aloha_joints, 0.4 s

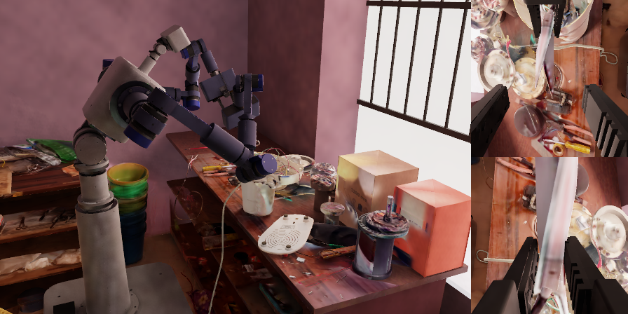R joints 1 83 54 -110 51 102 -32, 454 -26 330, 29 54 -79, 94 0 34, 15. L joints -33 95 -35 -101 -65 110 1, 427 44 402, 32 -30 -90, -94 1 -34, 46. Camera -243 -1652 849, 36 87 -34, 93 -38 0
[-0.583, 1.653, -0.605, -1.759, -1.142, 1.924, 0.024, 0.56, 0.013, 1.448, 0.949, -1.926, 0.887, 1.787, -0.554, 0.19]

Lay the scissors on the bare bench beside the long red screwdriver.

[-0.558, 1.650, -0.572, -1.742, -1.113, 1.883, 0.053, 0.46, 0.019, 1.459, 0.944, -1.925, 0.881, 1.793, -0.545, 0.00]
